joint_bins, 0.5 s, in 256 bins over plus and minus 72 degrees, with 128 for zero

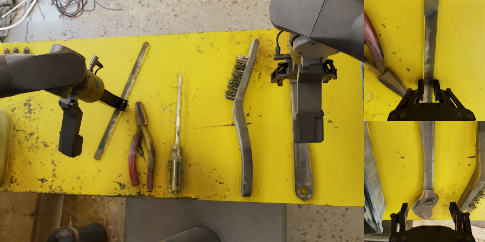R joints 90 49 -126 -97 -34 -34 44, 365 -258 118, 0 0 -100, -4 100 0, 71. L joints -70 29 119 -83 50 -35 -41, 345 143 11, 0 0 -100, 37 93 0, 16. Camera 156 -206 843, 18 23 -96, 4 -97 -22

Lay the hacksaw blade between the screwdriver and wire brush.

128 128 128 128 128 128 128 254 122 132 127 119 122 127 122 0
